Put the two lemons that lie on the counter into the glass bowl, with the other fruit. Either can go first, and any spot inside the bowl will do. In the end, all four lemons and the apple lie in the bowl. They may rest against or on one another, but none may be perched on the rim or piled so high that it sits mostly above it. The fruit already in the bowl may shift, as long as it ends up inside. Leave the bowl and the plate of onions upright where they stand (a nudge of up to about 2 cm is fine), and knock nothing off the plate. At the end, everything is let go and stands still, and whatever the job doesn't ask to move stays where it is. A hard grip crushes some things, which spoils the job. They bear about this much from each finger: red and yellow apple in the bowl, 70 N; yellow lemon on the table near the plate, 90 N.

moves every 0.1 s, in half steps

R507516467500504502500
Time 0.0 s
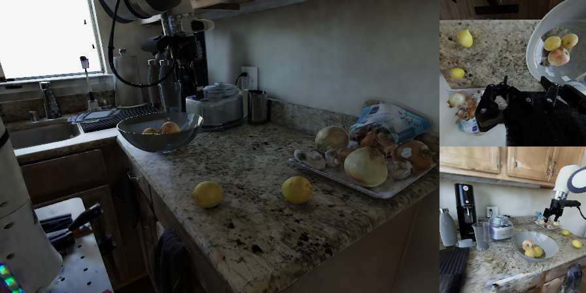C522 R479541441510599506447500585088e413428345

R512532433499506504500
R519552392497510505500
R525560364499512506500
R525564344501512506500
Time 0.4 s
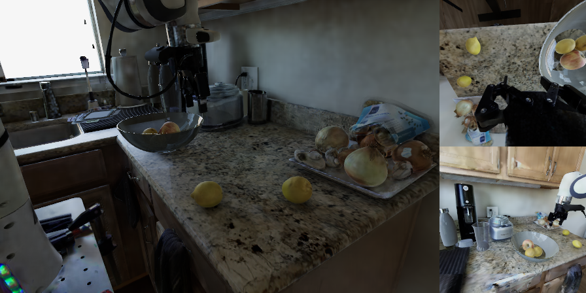C522 R482550427506600502452501588088e413428344

R523562335501512504500
R522562333501512504500
R519562334501512504500
R518562340501512504500
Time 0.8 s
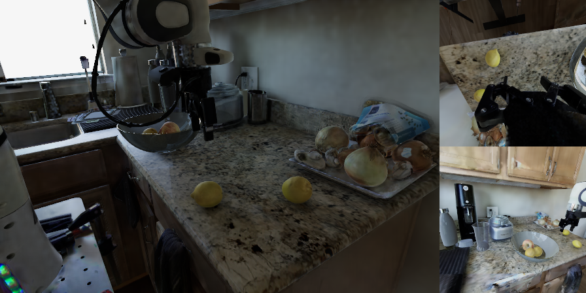C522 R487561403503600500459501591088e412427340

R517560346501512504500
R516554360501510504500
R515550372501508504500
R510532416
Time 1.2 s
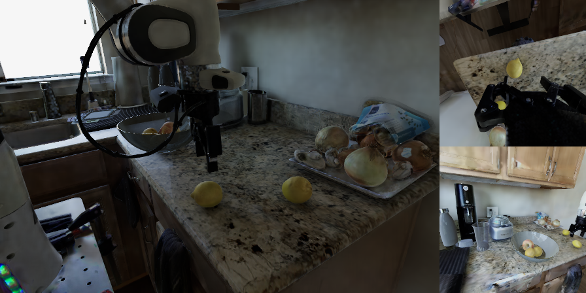C522 R490569382499600499466501594088e413427338

R506518454
R501506484
hold
hold
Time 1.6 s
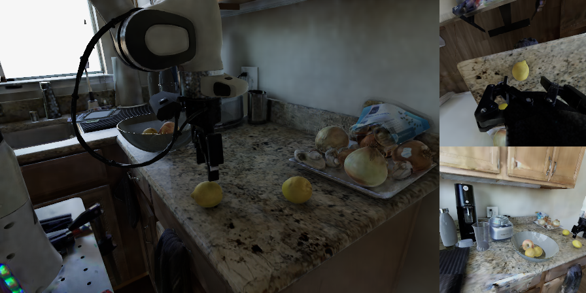C522 R490571379499600499466500594088e414427338

hold
hold
hold
hold
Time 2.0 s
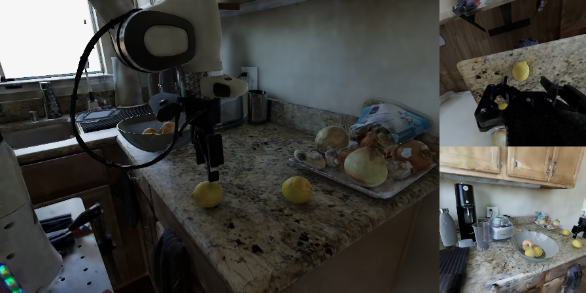C522 R490571378499600499465500594088e414427338

hold
hold
hold
hold
hold
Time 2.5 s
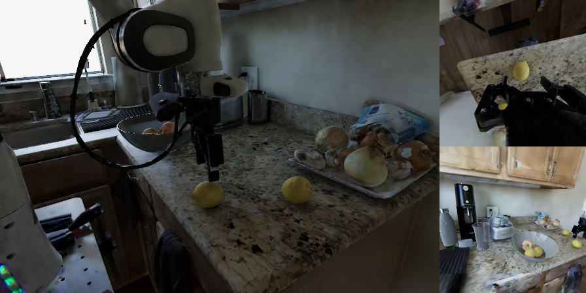C522 R490571378500600500465500594088e414427337

hold
hold
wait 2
R502528500
R504554501
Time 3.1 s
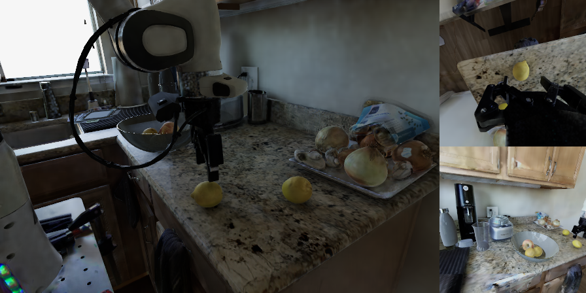C522 R490571378500600500465500594088e414427338

R504578501
R504596501
R506590501
R505580503
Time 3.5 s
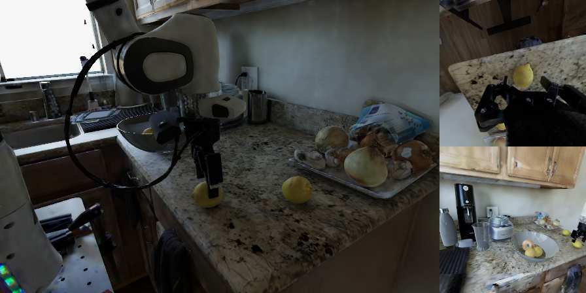C522 R489582378500600500465500594088e423429342

R507556504500500502460
R509536506500500500460
R513520507500500500460
R513510507500500500460
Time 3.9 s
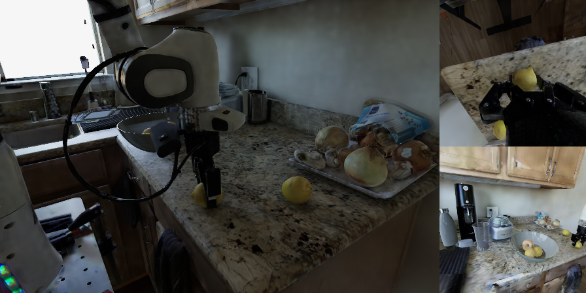C522 R489586377500600500465500594061e428430345

R511508506500500500460
R511508506500500502460
R508482512500506502460
R503456515500510502460
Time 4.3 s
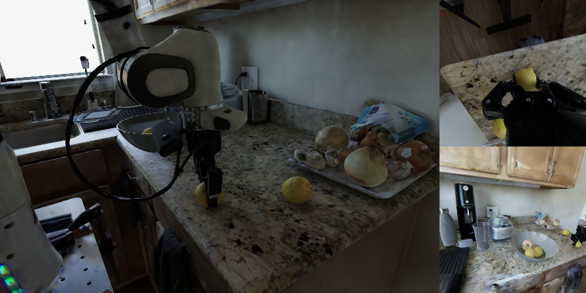C522 R490586378501600500466500594050e428430345

R483426552500520502460
R463400586500530502490
R443386625500538500490
R428382646498542500490
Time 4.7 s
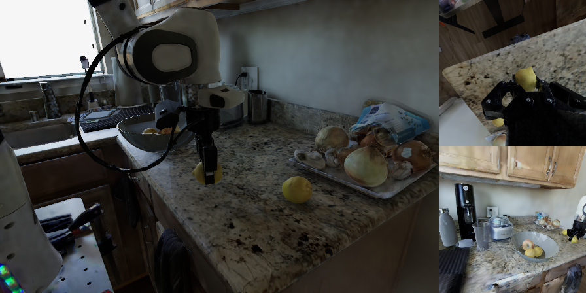C522 R488575390500600501478499597050e420428343

R421388651498546500490
R421398649498548500490
R425410648498550502490
R427420650498552502490
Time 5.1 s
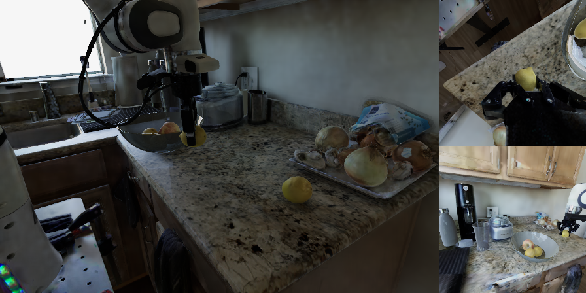C522 R478561414501600502499498600050e411427342

R428436654498552502490
R429450661497552503490
R430486665495552503490
R434518666495550505490
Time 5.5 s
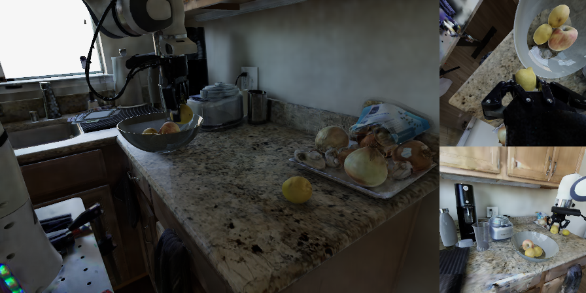C522 R469553434502600503519496598050e411428346

R444558658493546505490
R449586651493542505490
R469572608495530503490
R485550570497520503490
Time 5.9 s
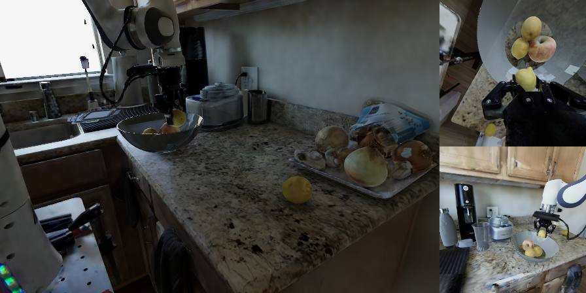C522 R460563456500600501538499593050e425433360

R496522536498512502490
R503502517498508498490
R502492509497506495490
R502490502497506493490
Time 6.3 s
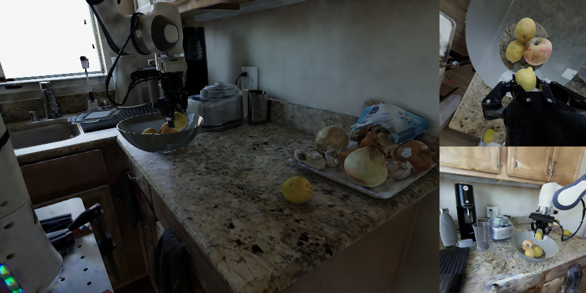C522 R460565459498600502540499592050e429435363

R498492500497504495490
R495496497
R493498494
R495498495
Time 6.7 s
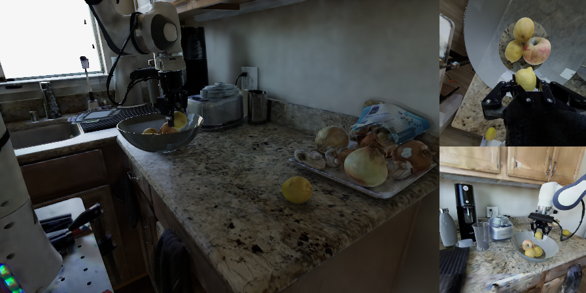C522 R460564460500600501542499591050e429435364

R499498496
R501496496
R500496498
hold
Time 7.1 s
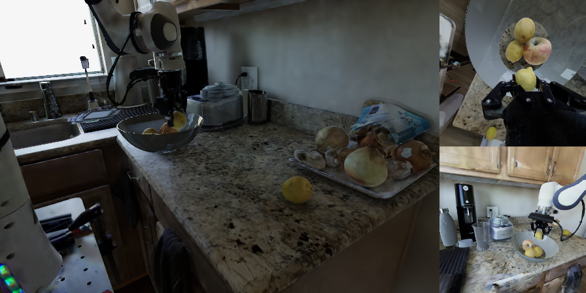C522 R460564459500600500542500591050e429435364

hold
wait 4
R500528500
R501552504
R501576504
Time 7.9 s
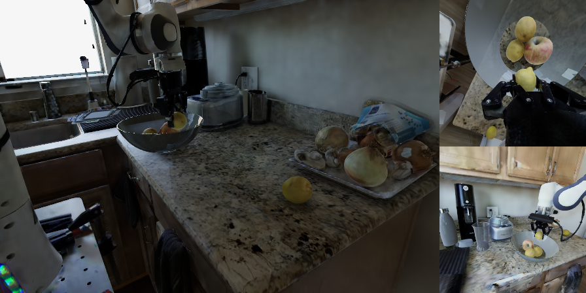C522 R460566459501600499541500591050e430436364

R502594509
R502588511
R502574511
R502550511504502501538
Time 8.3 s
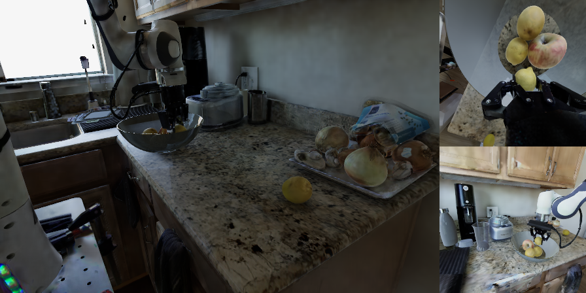C522 R460576459500600498541502591050e434439368

R503530513504502501538
R503518513504502499538
R505512513504502499531
R508476510502502498522
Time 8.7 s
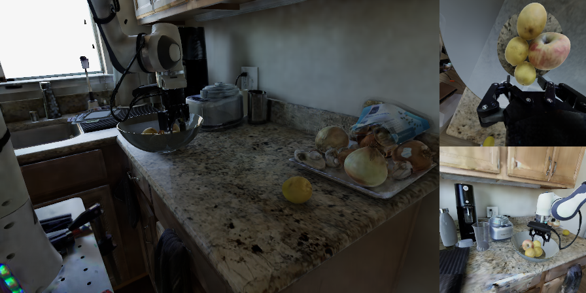C522 R459577459500600498541501591080e435440369

R511440504500502500512
R534408477498502502500
R553386446493502503500
R579396409493500505500
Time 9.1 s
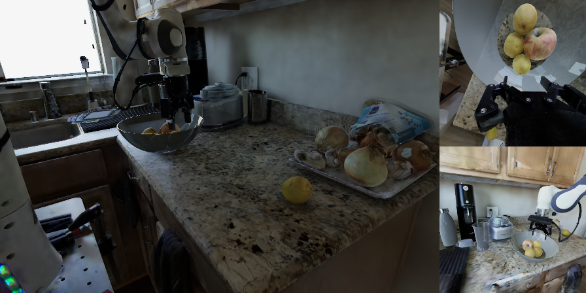C522 R464568458501600498543502590088e432437366

R598416384495498505500
R609452366497496505500
R613482354499496506500
R610506352501496504500
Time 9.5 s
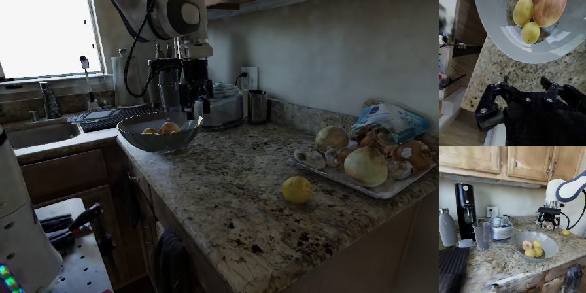C522 R481557442501600495544504590088e427432356

R607518355501496504500
R605526361505494503500
R606530367507494504500
R608534370508494502500
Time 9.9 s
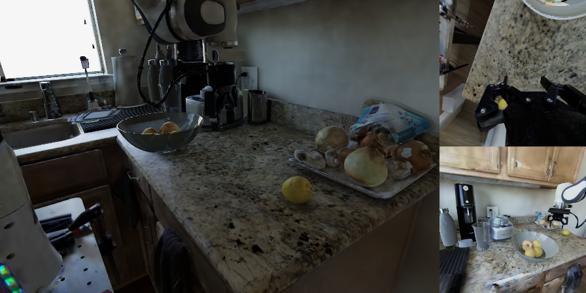C522 R502560418500600494544505590088e429431351

R610536370508494502500
R613540375510494502500
R614546377510496502500
R616550380510496502500
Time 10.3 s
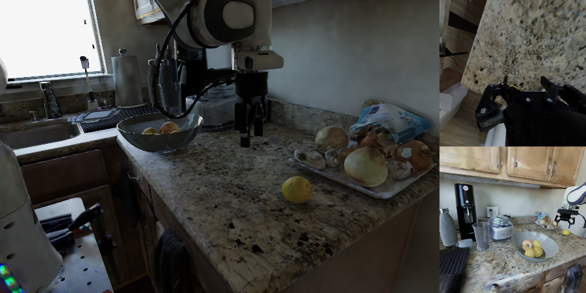C522 R517562400501600496544504590088e433432348

R619550382510496502500
R617548394508494502500
R615546404508494502500
R582538442508494502500
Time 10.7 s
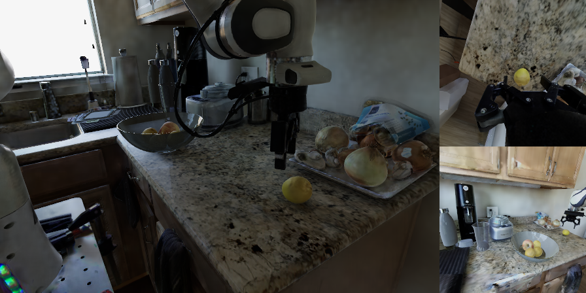C522 R535568379501600497544502590088e443435346

R550530476508494502500
R524522501506494501500
R512514513506496499500
R508510512506496499500
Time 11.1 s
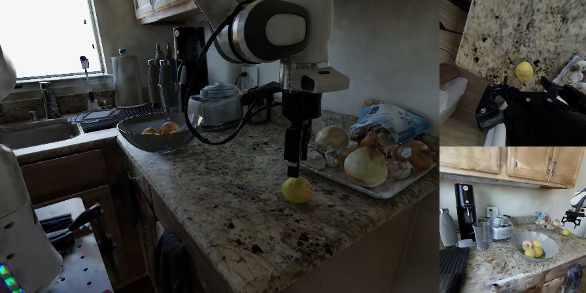C522 R539569376500600498543501590088e447437345

R506510509506496499500
R505512507
R503510503
R502508500
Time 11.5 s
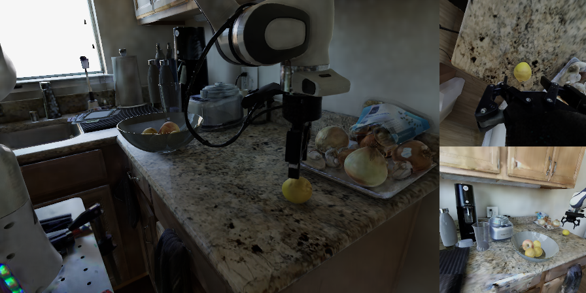C522 R540571377501600500542499591088e447437345

hold
hold
hold
hold
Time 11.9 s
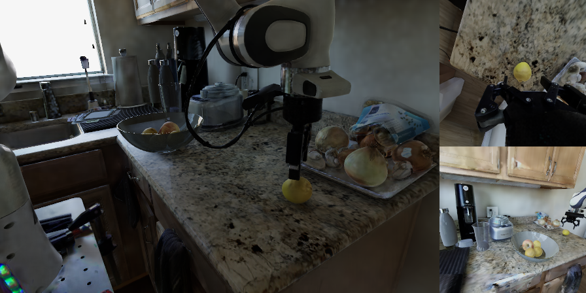C522 R540571378501600501542499591088e448437345

hold
hold
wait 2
R505524505
R510550508
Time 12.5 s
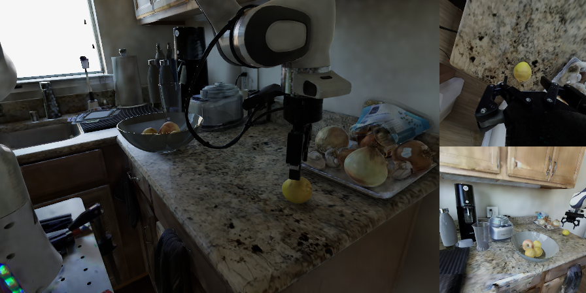C522 R540572378501600501542499591088e449438346

R512576509
R512592509
R511584506
R509570504
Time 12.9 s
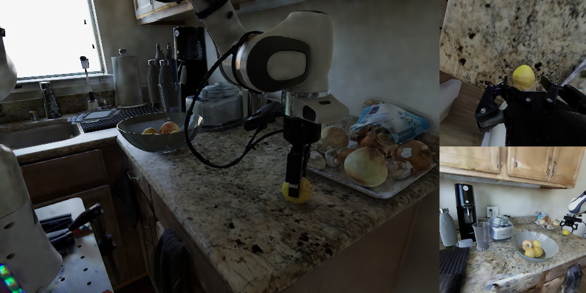C522 R540583378500600502542498591088e455442347

R510544502496500499460
R508522502496500499460
R508508500496500499460
R506502499496500499460
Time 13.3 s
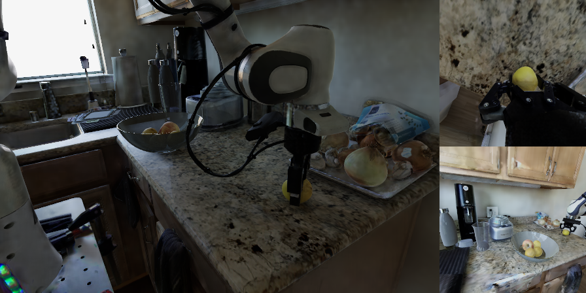C522 R541587379500600502542498591066e458444348

R504500499496500499460
R502502498496500499460
R497480503496496499460
R492460510496494499460
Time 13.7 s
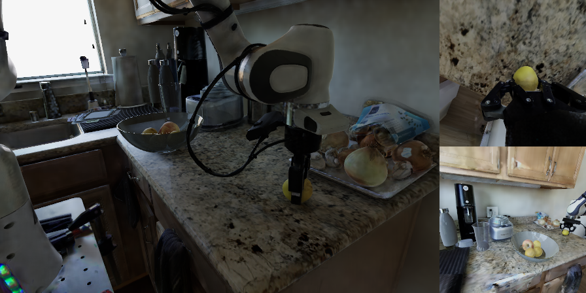C522 R541587380500600502541498591055e458444348

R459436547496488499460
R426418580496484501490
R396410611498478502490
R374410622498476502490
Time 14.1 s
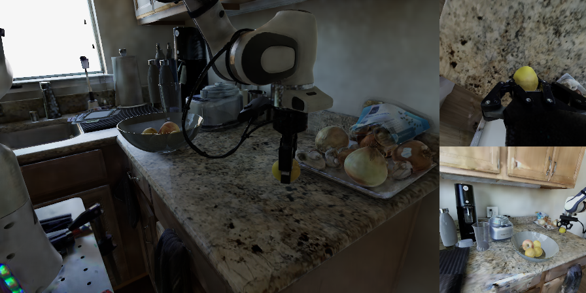C522 R535579393500600502531498595055e452441350

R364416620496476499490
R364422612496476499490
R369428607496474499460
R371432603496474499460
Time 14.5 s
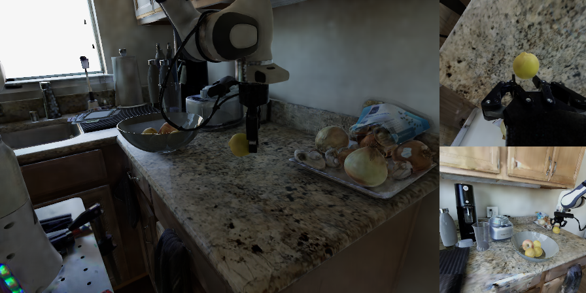C522 R517568415500600502516498599049e441436353

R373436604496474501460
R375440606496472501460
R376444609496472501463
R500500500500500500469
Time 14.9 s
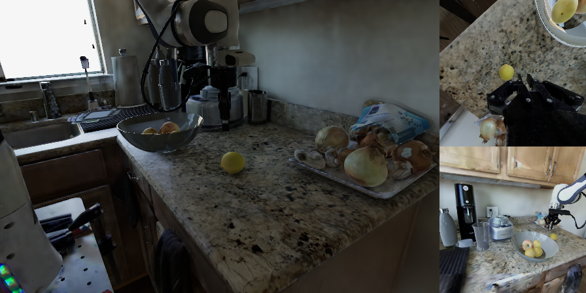C522 R500561434500600502501498600017e434434355

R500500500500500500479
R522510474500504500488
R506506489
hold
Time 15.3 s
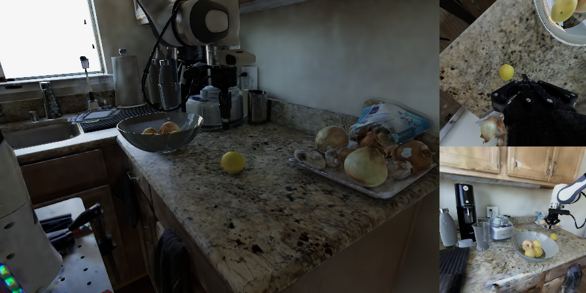C522 R502561432500600502502498600000e434434355

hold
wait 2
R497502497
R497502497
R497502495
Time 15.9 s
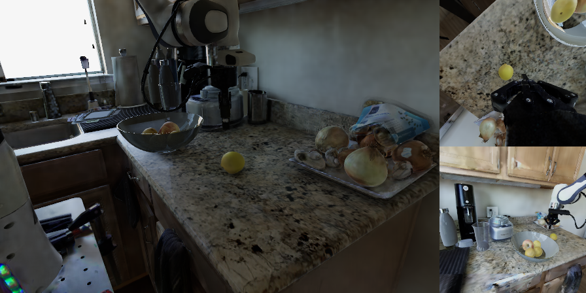C522 R501561432500600502501498600000e434434355

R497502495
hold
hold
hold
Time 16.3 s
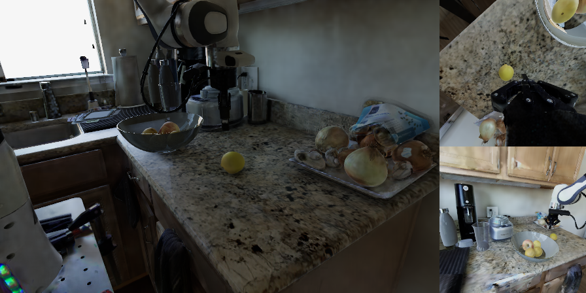C522 R501562432500600502501498600000e434434355

R500496498
R500496498
R510516473500500500540
R518536447500500500540
R527556422500500500540
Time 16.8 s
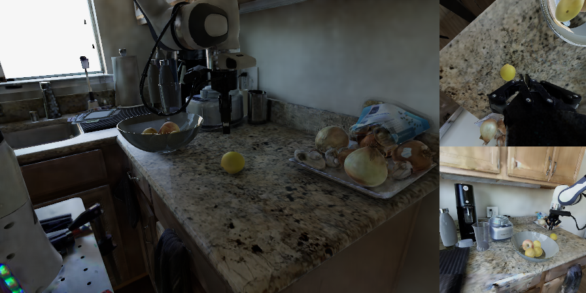C522 R502564429500600502501498600017e434434355

R532566409500502500540
R523550433500502502540
R514532464500500502540
R506516493500500502540
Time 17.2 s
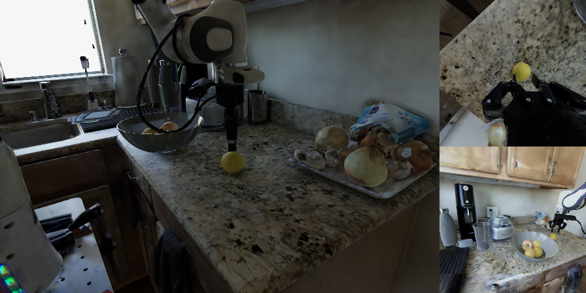C522 R505570418500600502502498600054e436434353

R503508505500500500539
R503506507500500500530
R503506507500500500521
R503506505500500500511
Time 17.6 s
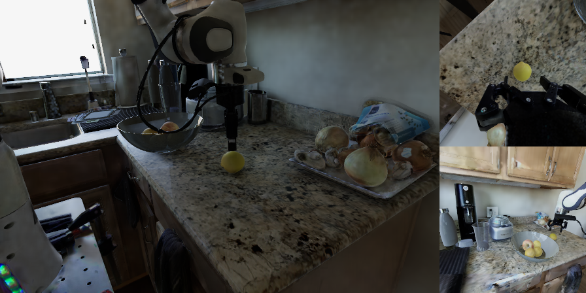C522 R505571418500600502501498600086e436434353

R503506505
R503504503
R506502501
R506500501
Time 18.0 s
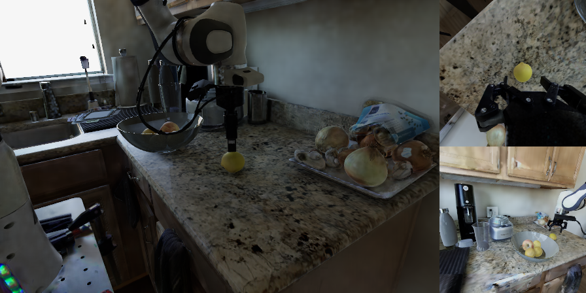C522 R505571419500600502501498600088e436434354

R506498501
R503498503
hold
hold
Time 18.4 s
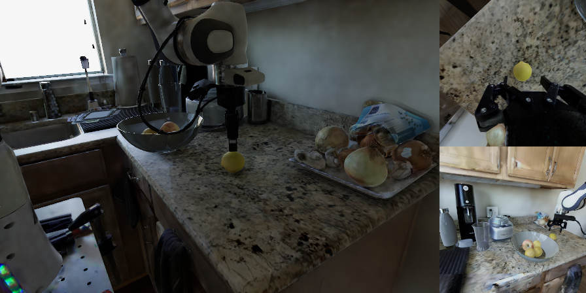C522 R506571419500600502501498600088e437434354

hold
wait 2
R499526506
R501552513
R501576515
